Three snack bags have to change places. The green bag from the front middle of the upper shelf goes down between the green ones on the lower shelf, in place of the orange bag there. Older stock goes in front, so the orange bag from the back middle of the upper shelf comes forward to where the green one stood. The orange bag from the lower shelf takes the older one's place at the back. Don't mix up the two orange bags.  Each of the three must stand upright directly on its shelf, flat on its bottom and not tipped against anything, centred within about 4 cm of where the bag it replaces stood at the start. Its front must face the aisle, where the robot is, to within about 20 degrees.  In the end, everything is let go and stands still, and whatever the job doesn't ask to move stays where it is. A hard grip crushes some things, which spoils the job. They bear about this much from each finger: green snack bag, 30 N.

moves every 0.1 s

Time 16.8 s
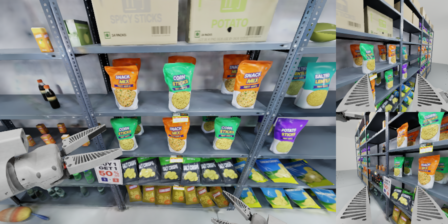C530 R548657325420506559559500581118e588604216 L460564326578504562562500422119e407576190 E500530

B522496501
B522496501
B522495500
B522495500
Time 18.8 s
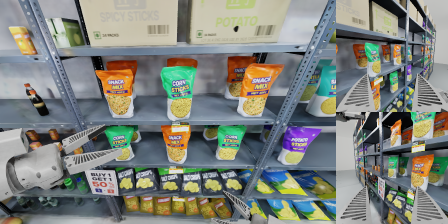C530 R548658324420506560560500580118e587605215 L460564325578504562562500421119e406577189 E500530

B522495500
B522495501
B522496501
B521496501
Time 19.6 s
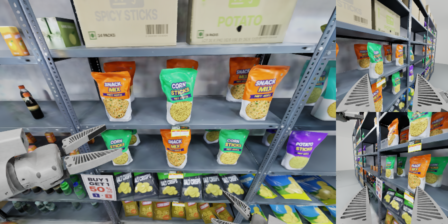C530 R548654326421506561561500579118e585601216 L460560328579504561561500421119e405573193 E500530

B522495500
B522495500
B522496501
B521496500
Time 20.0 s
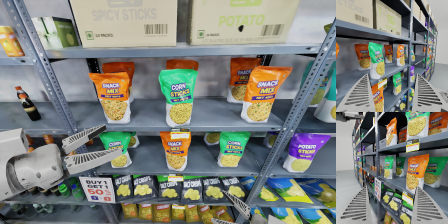C529 R547656326420506559560500580118e586603217 L459562327578504562562500422119e405575191 E500530

B521496500
B521496501
B521496501
B522496500
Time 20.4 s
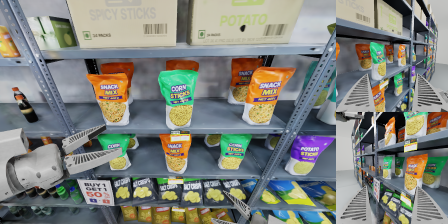C530 R547660324420506559559500581118e586606215 L459566324578504562562500422119e406579188 E500530

B522495500
B522495501
B522495501
B522496501
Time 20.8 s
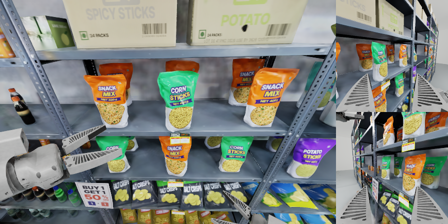C530 R546656329419506558558500581118e587603220 L458562328577504563563500423119e407575192 E500530

B522496501
B521496500
B521496500
B521495500
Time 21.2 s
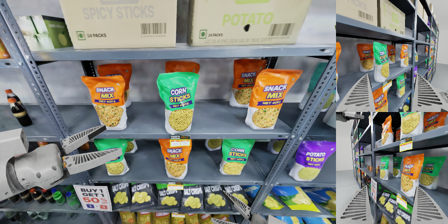C530 R551657324420506560560500580118e590603215 L463563325578504562562500421119e409575189 E500530

B521495501
B522495501
B522496500
B522496500
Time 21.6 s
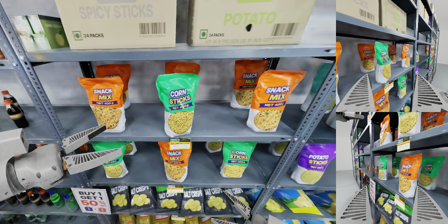C530 R547662323420506559560500580118e586609214 L459568324578504562562500422119e405581188 E500530

B522496501
B522496501
B521496500
B521496500
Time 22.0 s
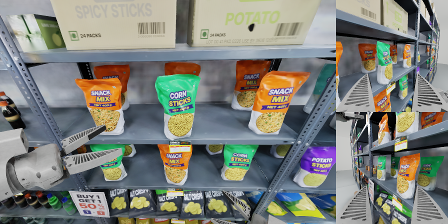C530 R547659325419506559559500581118e587605216 L459565325578504562562500422119e407578189 E500530

B521496501
B521495501
B522495501
B522495501
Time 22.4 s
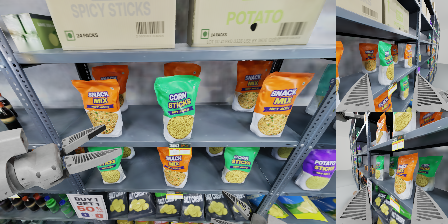C530 R548658324419506559559500581118e588605215 L460564324578504563563500422119e408577188 E500530

B522496501
B522496500
B522496500
B522496500
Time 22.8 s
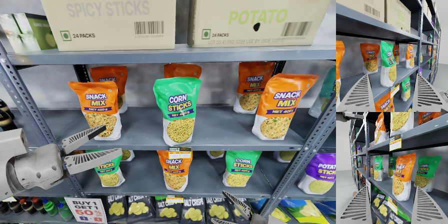C530 R551656324420506560560500580118e590603214 L463562325579504562562500421119e409575189 E500530

B522495500
B521495501
B521495501
B521496500
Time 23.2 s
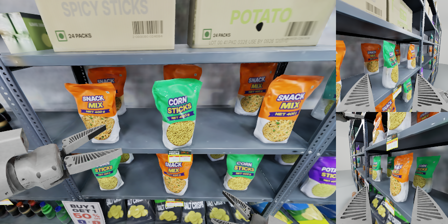C530 R551655321420506559559500580118e590602212 L463561322578504562562500422119e410574186 E500530

B521496500
B522496501
B522496501
B522496501
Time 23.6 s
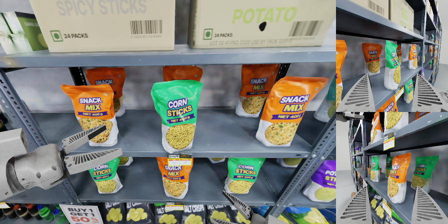C530 R549659325420506560560500580118e587605215 L461565326579504562562500421119e407578190 E500530

B522496500
B521495500
B521495501
B521495501
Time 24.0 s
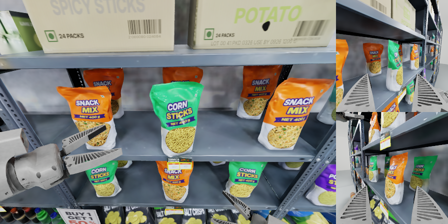C530 R547656325420506559559500580118e586603216 L459562326578504562562500422119e406575190 E500530

B521496500
B522496500
B522496501
B517496501
